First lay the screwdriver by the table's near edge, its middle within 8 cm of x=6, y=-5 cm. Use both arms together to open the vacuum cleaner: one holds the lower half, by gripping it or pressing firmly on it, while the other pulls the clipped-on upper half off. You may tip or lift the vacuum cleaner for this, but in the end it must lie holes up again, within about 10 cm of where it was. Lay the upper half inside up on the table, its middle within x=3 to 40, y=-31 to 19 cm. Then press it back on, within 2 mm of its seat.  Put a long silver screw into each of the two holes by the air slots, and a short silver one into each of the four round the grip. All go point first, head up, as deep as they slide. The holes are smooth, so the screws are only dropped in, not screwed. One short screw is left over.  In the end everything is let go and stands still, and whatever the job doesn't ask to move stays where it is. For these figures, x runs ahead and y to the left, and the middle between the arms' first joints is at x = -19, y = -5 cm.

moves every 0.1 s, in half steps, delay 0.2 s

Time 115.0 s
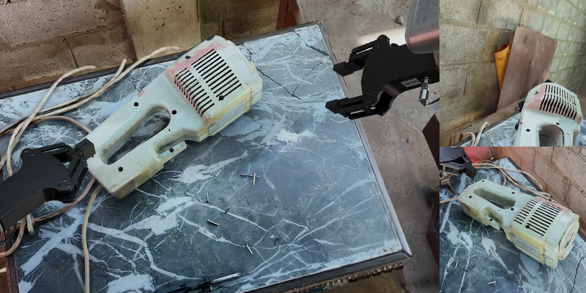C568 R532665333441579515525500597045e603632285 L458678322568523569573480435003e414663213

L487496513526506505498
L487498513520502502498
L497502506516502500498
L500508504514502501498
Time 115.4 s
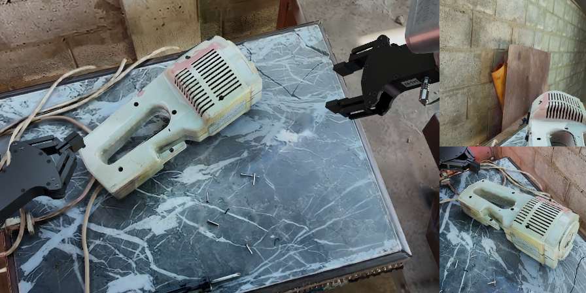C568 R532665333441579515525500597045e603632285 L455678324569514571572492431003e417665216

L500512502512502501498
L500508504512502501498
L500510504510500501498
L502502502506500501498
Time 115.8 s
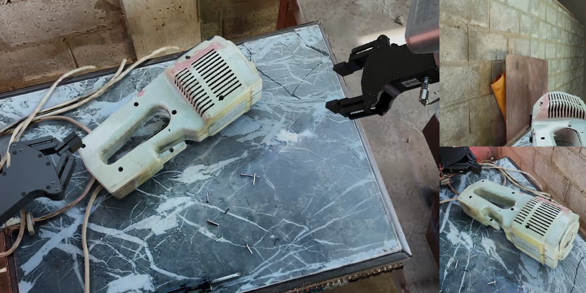C568 R532665333441579515525500597045e603632285 L455680324570508571571500430003e420666218

hold
L500496502
L500496502
L500496502
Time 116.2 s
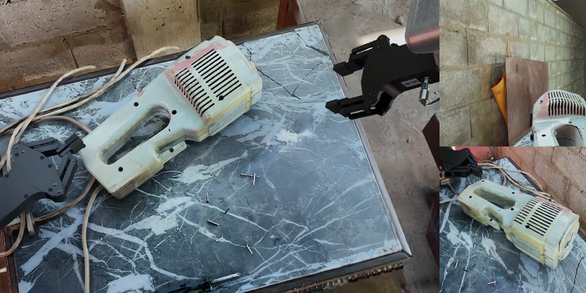C568 R532665333441579515525500597045e603632285 L455681325570507571571502430003e420667219

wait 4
L500504500
L500508502
L500508502
L502506502
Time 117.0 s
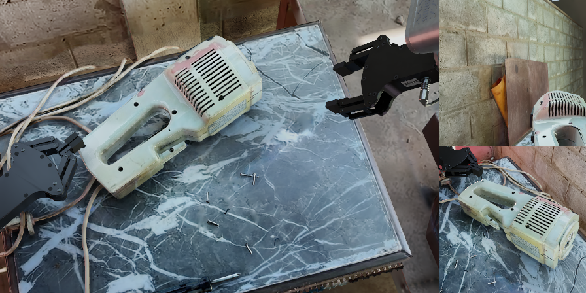C568 R532665333441579515525500597045e603632285 L455681325570507571571503430003e421667220

L502506500
L502508500
L502508500
L502506502
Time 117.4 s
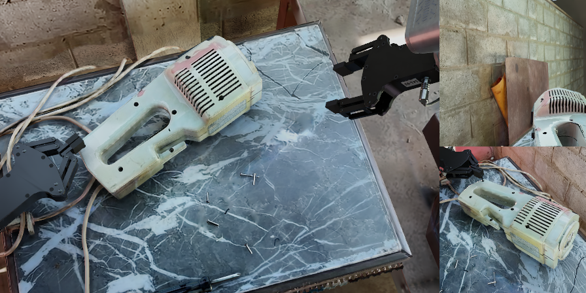C568 R532665333441579515525500597046e603632285 L455683325570507571571503430003e421667220

L500506500
L500506500
L502504500
L500504500
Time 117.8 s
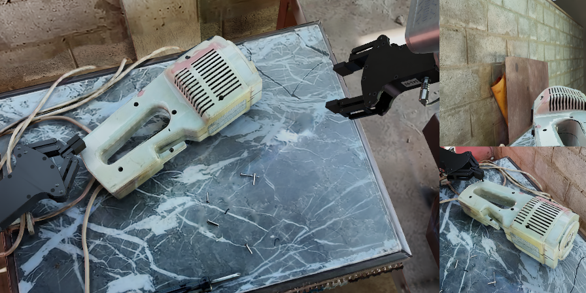C568 R532665333441579515525500597046e603632285 L455683325570506571571503430003e421667221

hold
hold
hold
hold
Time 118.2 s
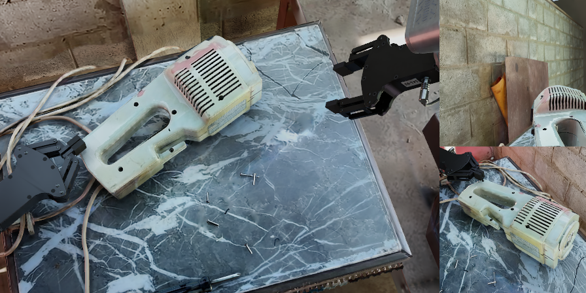C568 R532665333441579515525500597046e603632285 L455684325570506571571502430003e421667221

L500502500500500500514
L500502500500500500508
hold
hold
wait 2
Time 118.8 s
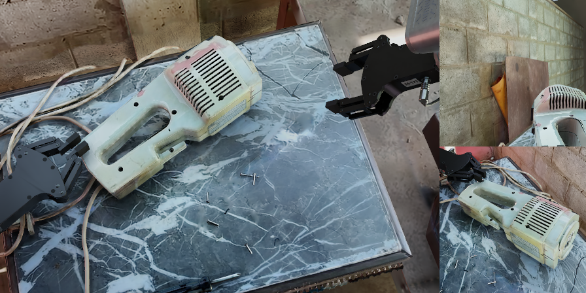C568 R532665333441579515525500597046e603632285 L455684325570507571571502430011e421667221

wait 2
L496476496496500498500
L493452491490500497500
L493456491478498498500
L499472494468496495500
L507486491466494496500
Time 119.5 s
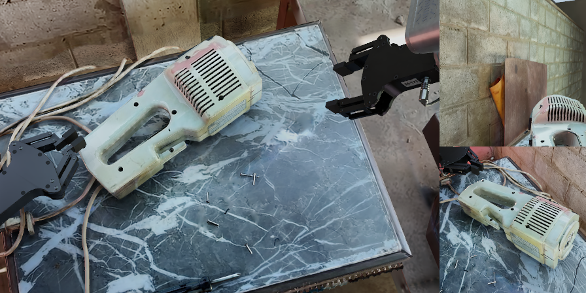C568 R532665333441579515525500597046e603632285 L455677324570511570571492430011e418665218

L513494489466494496500
L520500486466492498505
L522504486466492498505
L522504484468492499500
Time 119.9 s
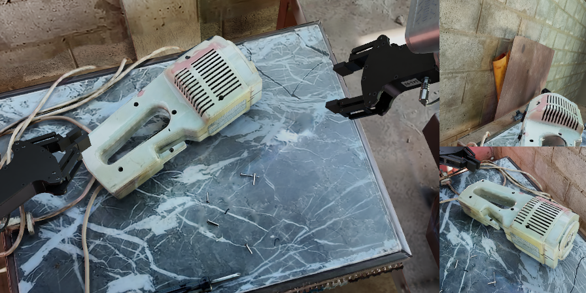C568 R532665333441579515525500597046e603632285 L458675322568526568573469439012e413661214

L522506486466490500500
L526504487468490501500
L524502486470490503500
L524502486468488503500
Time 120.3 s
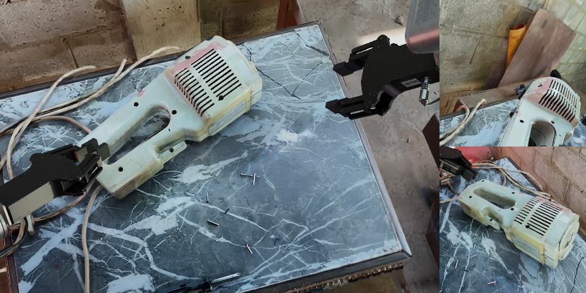C568 R532665333441579515525500597046e603632285 L464677319564542564576451456015e407655214

L523502488467488505500
L523502488469488505500
L524504486471486507500e493464552
L526506487469486507500e500466558
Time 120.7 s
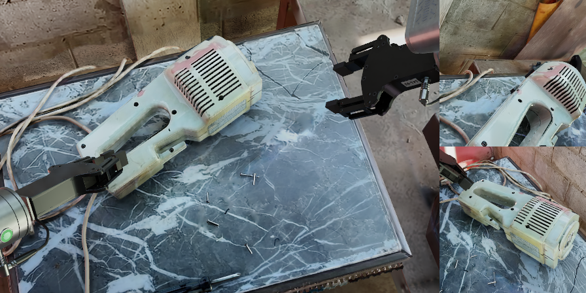C568 R532665333441579515525500597046e603632285 L469678316557558558579442479015e403647221

L528504487469486505500
L525504489471484507500
L525506489471484509500
L525504489471482507500
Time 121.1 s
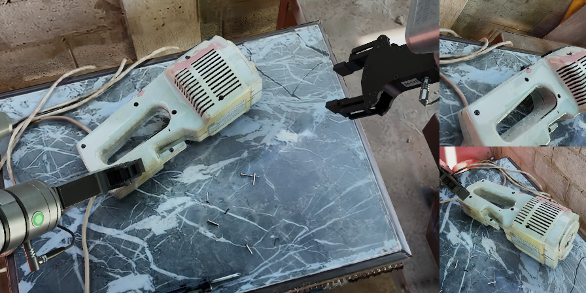C568 R532665333441579515525500597046e603632285 L473680314548573549581442505015e403639233

L523504490473480507500
L525506489473480509500
L527506489473480509500
L529506489473478509500
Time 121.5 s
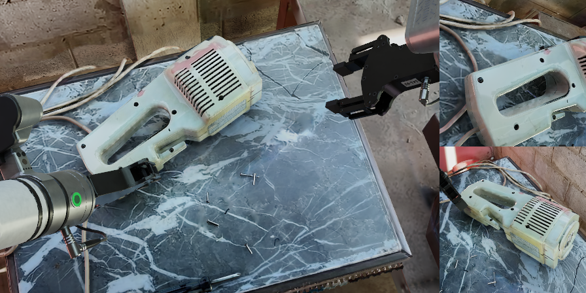C568 R532665333441579515525500597046e603632285 L478682311537585538581450531015e409631246

L530510485473478509500
L532510485475478509500
L530510485475474509500
L532510485477474510500
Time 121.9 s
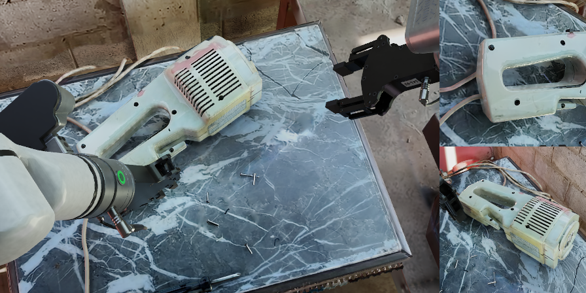C568 R532665333441579515525500597046e603632285 L483685308525593526575464555015e420625258

L532512485479474512500
L532512483479474512500
L532512483479472512500
L528516485481472512500
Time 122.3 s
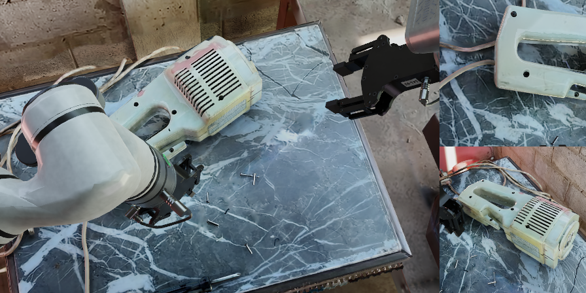C568 R532665333441579515525500597046e603632285 L488687306514598515563480575015e433620266

L524518486485474510500
L515514490489482507500
L507514495493490505500
L502514498493490505500
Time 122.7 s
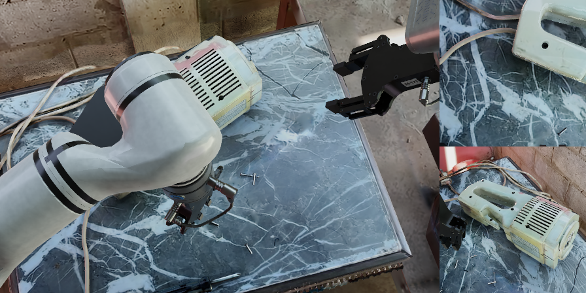C568 R532665333441579515525500597046e603632285 L492690303505600506549493587015e445618270

L500516498493488505500
L500516498496488504500
L500516498496490504500
L500512500496492504500
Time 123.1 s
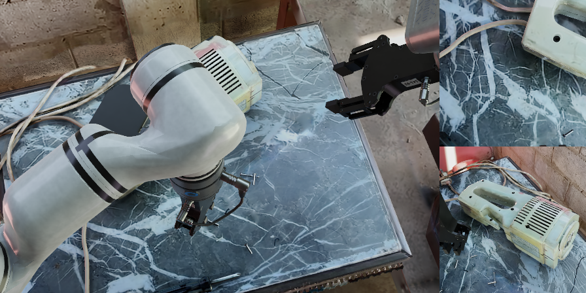C568 R532665333441579515525500597046e603632285 L492693303502600502542498591015e450618271

L502506500
hold
hold
hold
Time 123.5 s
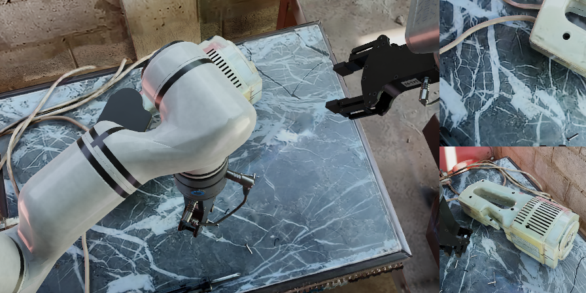C568 R532665333441579515525500597046e603632285 L493694303500600500539500592015e452619271

hold
L500514500
L500522500
L500524498
L500518498
L500516498
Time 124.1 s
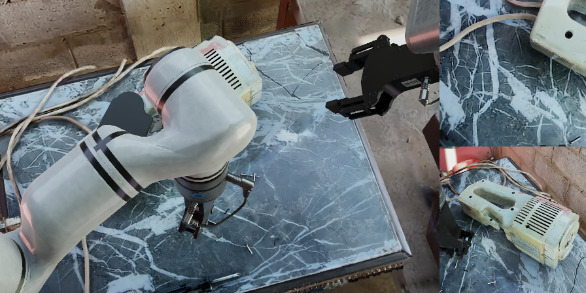C568 R532665333441579515525500597046e603632285 L493697303500600500539500592015e452620271

L500516500
L500516500
L500514500
L502512500
